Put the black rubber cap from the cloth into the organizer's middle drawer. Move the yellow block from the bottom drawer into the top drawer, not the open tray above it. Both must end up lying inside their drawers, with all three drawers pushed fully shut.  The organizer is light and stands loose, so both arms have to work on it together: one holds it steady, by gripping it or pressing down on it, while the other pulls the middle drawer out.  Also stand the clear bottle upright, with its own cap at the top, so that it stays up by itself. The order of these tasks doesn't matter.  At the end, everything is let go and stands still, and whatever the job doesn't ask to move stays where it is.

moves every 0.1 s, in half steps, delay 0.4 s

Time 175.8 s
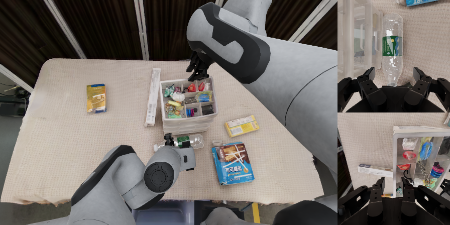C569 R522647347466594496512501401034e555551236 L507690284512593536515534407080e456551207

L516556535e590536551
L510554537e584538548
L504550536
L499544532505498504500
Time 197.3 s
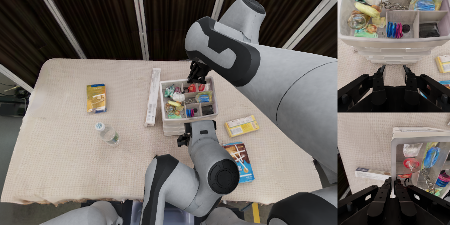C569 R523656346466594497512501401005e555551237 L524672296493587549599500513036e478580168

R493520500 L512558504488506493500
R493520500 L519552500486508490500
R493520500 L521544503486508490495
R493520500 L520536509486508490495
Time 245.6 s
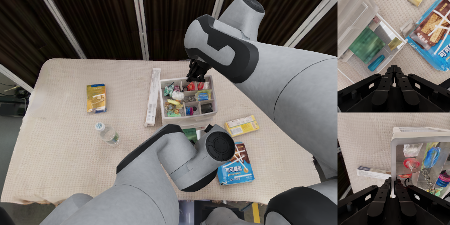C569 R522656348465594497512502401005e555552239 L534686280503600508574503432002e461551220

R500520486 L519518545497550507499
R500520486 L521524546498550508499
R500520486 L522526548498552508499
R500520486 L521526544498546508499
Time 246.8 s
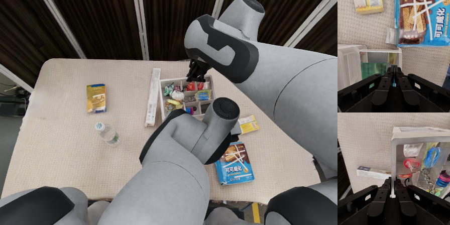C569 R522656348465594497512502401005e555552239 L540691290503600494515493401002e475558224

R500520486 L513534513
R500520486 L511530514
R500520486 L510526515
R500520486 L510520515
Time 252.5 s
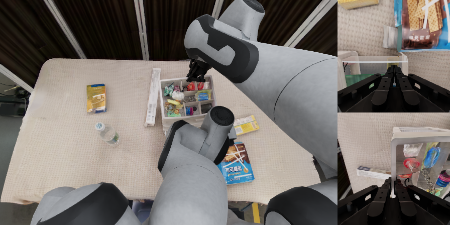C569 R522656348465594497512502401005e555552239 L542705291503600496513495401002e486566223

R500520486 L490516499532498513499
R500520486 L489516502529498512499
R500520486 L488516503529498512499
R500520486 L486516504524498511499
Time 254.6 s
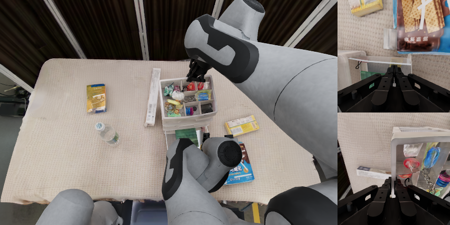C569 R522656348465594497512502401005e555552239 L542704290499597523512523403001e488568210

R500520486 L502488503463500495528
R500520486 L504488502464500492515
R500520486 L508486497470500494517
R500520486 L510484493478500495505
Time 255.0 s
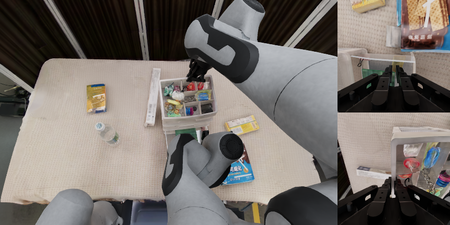C569 R522656348465594497512502401005e555552239 L541704291497599517513517402023e488567213

R500520486 L513484491485500495500
R500520486 L516486487489500498500
R500520486 L514488489492500498500
R500520486 L511488491493500500500
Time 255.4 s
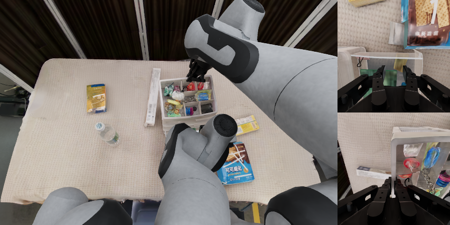C569 R522656348465594497512502401005e555552239 L540704293499600503514503401042e486566220

R500520486 L510488493494500499500
R500520486 L507488496
R500520486 L503490498
R500520486 L501494497
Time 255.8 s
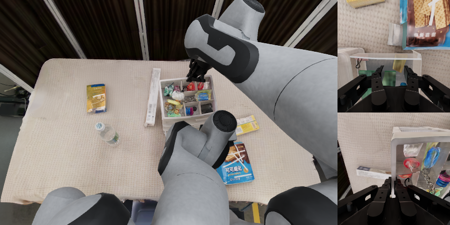C569 R522656348465594497512502401005e555552239 L541704292499600501513501401042e486566222

R500520486
R500520486
R500520486
R500520486
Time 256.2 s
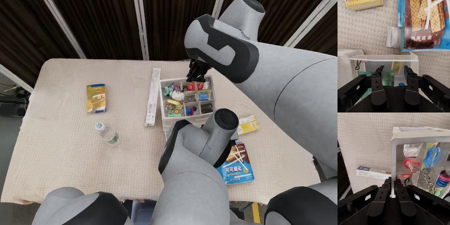C569 R522656348465594497512502401005e555552239 L542702292500600499514499401042e485566222

R500520486
R500520486 L497502502
R500520486 L497502502
R500520486 L497502502
R500520486 L497502502
R500520486 L497502502
R500520486 L497502502
R500520486 L497502502
R500520486 L497502502
R500520486
R500520486
R500520486
R500520486
R500520486
R500520486 L501502502497500499500
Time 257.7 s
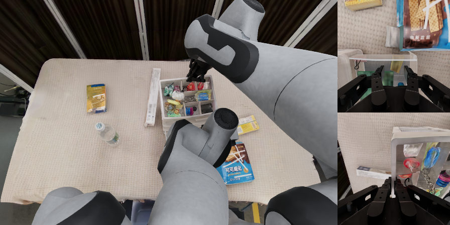C569 R522656348465594497512502401005e555552239 L542702291500600498513498401042e485565222

R500520486
R500520486 L502506499490500499500
R500520486 L503508498484500498500
R500520486 L507510496483500496500
R500520486 L513510498484500494500
R500520486 L516512499488500496500
R500520486 L518518498491500497500
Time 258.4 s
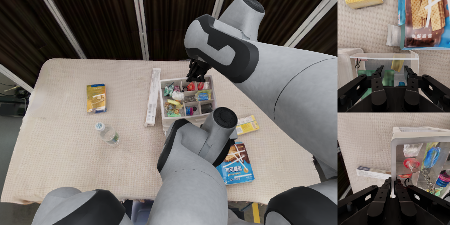C569 R522656348465594497512502401005e555552239 L540703291499600496514496401042e485565223

R500520486 L519522497493500497500
R500520486 L519524497
R500520486 L518526498
R500520486 L517520501
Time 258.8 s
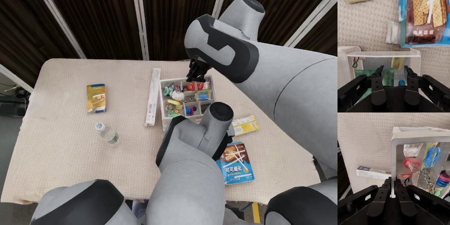C569 R522656348465594497512502401005e555552239 L539704292500600491514491401042e485566226

R500520486 L518514502
R500520486 L518510502
R500520486 L518508502
R500520486 L514510503
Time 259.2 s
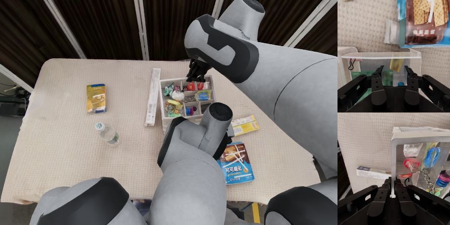C569 R522656348465594497512502401005e555552239 L539706291500599490513490401042e486567227

R500520486 L508510502
R500520486 L504508499
R500520486 L501508497
R500520486 L501508497
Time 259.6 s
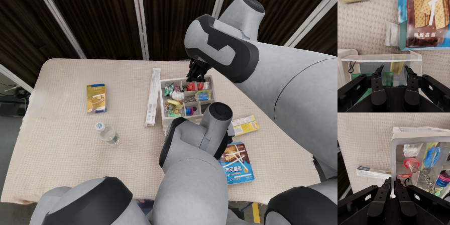C569 R522656348465594497512502401005e555552239 L541707291502599489514489402042e487568227

R500520486 L501506497
R500520486 L501506497
R500520486 L501504494
R500520486 L501504494
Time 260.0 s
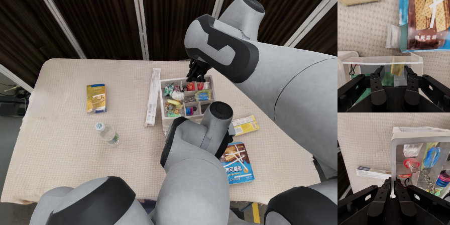C569 R522656348465594497512502401005e555552239 L542707292502599489514489402042e488568227

R500520486 L501504494
R500520486 L501504494
R500520486 L502502496500500500460
R500520486 L502500496500500500460
R500520486 L504500495500500500460
R500520486 L503498498500500500472
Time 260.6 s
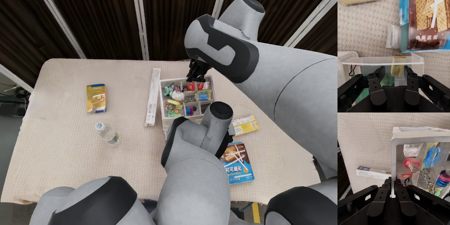C569 R522656348465594497512502401005e555552239 L542707292501599489513489402042e488569227

R500520486 L502486499500498500472
R500520486 L502476499500498500472
R500520486 L499450498
R500520486 L497426499
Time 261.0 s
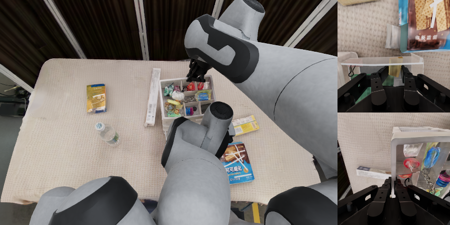C569 R522656348465594497512502401005e555552239 L542708292501599489513489401028e488569227

R500520486 L496398493510498501490
R500520486 L495380484514498500476
R500520486 L490382473514494500476
R500520486 L482392464512490497476
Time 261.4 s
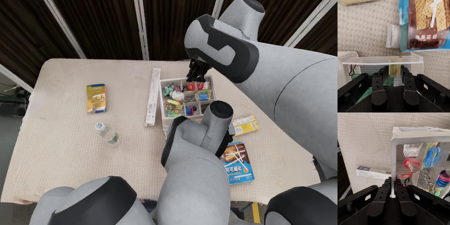C569 R522656348465594497513502401005e555552239 L541706292501599488512488401024e487567226

R500520486 L465418461507484496490
R500520486496504498495 L450442463505478497490
R500520486496504498495 L427466464502466496490
R500520486496504498495 L414482463501458497490
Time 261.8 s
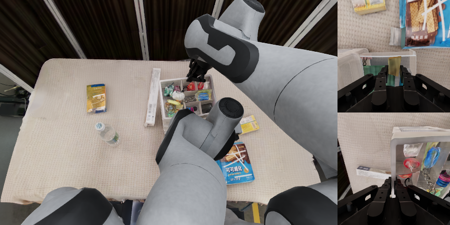C569 R522656348465594497513502401005e555552239 L542692293498600497513497401024e480562223

R500520486496504498495 L406488458499452496490
R500520486496504498495 L403492453497450495490
R500520486496504498495 L406492447495448492490
R500520486496504498495 L409494440492448488490
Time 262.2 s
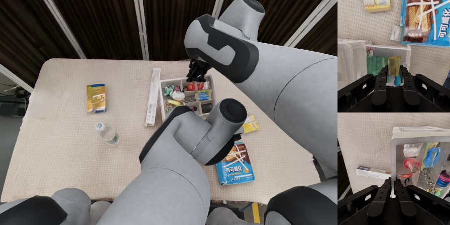C569 R522656348465594497513502401005e555552239 L536685292498600501527501404024e470556222

R500520486496504498495 L414496437491448487490
R500520486496504498495 L419498434490448485490
R500520486496504498495 L422500439491448482490
R500520486496504498495 L426500445492448484490
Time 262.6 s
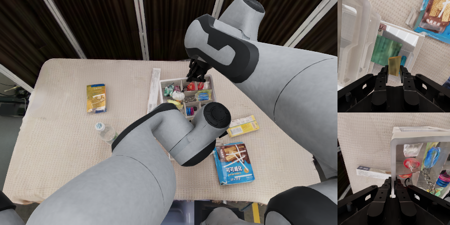C569 R522656348465594497513502401005e555552239 L522684292494600505551507414024e456551226

R500520486496504498495 L430502450496450486490
R500520486496504498495 L432504454497450488490
R500520486496504498495 L436508456498450489490
R500520486496504498495 L437508458498450489490
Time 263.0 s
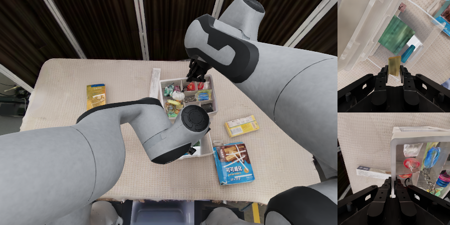C569 R522656348465594497513502401005e555552239 L510684288495600502573505432024e438549233

R500520486496504498495 L438508459500450488490
R500520486496504498495 L439508461501450490490
R500520486496504498495 L441508460502450489490
R500520486496504498495 L443508461502450489490
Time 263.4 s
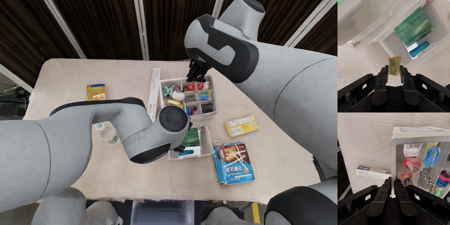C569 R522656348465594497513502401005e555552239 L498685287496600501589504454024e427549233

R500520486496504498495 L453520461501454487490
R500520486496504498495 L462534463501456487490
R500520486496504498495 L477556465502462489490
R500520486496504498495 L488572467502466492490
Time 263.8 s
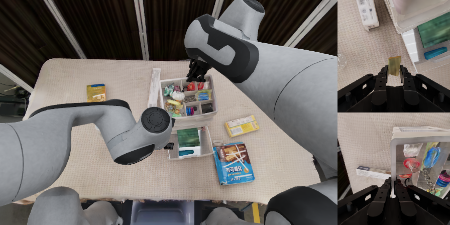C569 R522656348465594497513502401005e555552239 L487687287495600501598505480024e420549231

R500520486496504498495 L493570471502476496490
R500520486496504498495 L496572476500480500490
R500520486496504498495 L500566478501484502490
R500520486496504498495 L504558481501488502490
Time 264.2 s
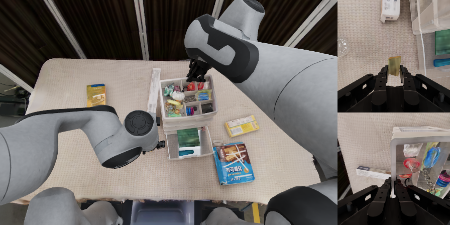C569 R522656348465594497513502401005e555552239 L482692285500600501600500501024e421549230

R500520486496504498495 L502544482501494502490
R500520486496504498495 L500538481
R500520486496504498495 L500530481
R500520486496504498495 L501528483
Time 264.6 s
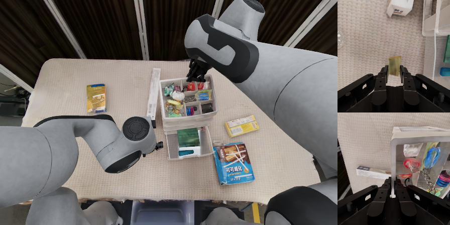C569 R522656348465594497513502401005e555552239 L481701285500600501599500512024e433549233

R500520486496504498495 L500528481
R500520486496504498495 L498524482
R500520486496504498495 L498524482
R500520486496504498495 L496522486
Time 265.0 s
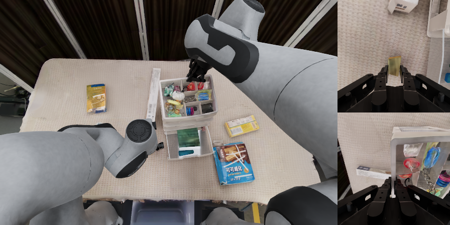C569 R522656348465594497513502401005e555552239 L481705285500600501599500515024e445549233

R500520486496504498495 L496516491
R500520486496504498495 L494510494
R500520486496504498495 L495504496
R500520486496504498495 L494504494
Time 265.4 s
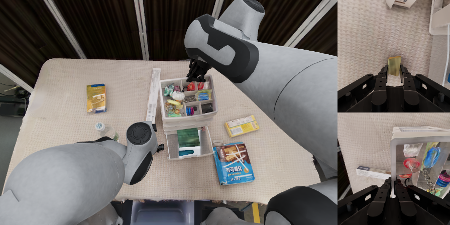C569 R522656348465594497513502401005e555552239 L482708283500600501599500514024e453551232

R500520486496504498495 L494504494
R500520486496504498495 L494504494
R500520486496504498495 L494504494
R500520486496504498495 L494504494
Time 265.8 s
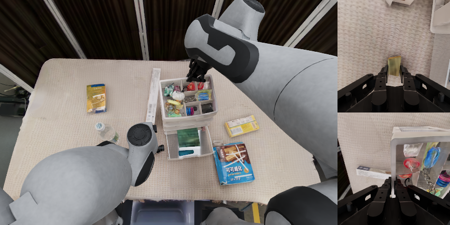C569 R522656348465594497513502401005e555552239 L482709283500600501599500514024e456551232

R500520486496504498495 L495502496503500501522
R500520486496504498495 L496500498503500501522
R500520486496504498495 L496500498503500501522
R500520486496504498495 L497500495501500502516
R500520486496504498495 L497490492
R500520486496504498495 L498478494
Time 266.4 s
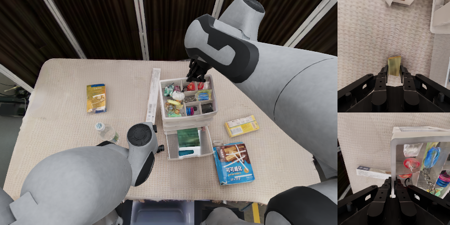C569 R522656348465594497513502401005e555552239 L482709284500600501599500514031e456551232

R500520486496504498495 L503454486
R500520486496504498495 L510432472496494493500
R500520486496504498495 L531418449491492489500e257486512
R500520486496504498495 L546404442493492485500e247494500
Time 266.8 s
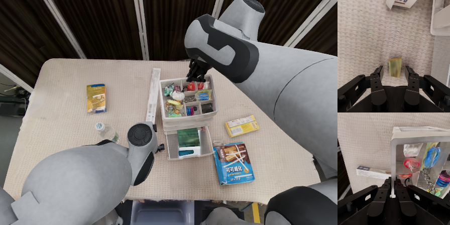C569 R522656348465594497513502401005e555552239 L480708286497600504599502512046e454551232

R500520486496504498495 L571390437496492483492e266502485
R500520486496504498495 L592388428501494483492
R500520486496504498495 L599412424503498486490
R500520486496504498495 L595440426505500492500
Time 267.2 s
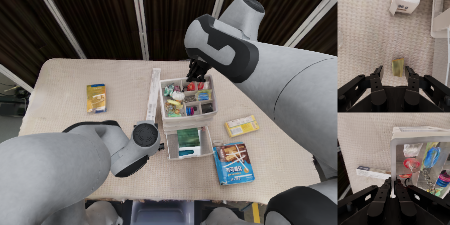C569 R522656348465594497513502401005e555552239 L480703284492600503599508513046e440549233

R500520486496504498495 L573466440505500497500
R500520486496504498495 L573486450507498500500
R500520486496504498495 L578496454508498502500
R500520486496504498495 L573502462508496502500
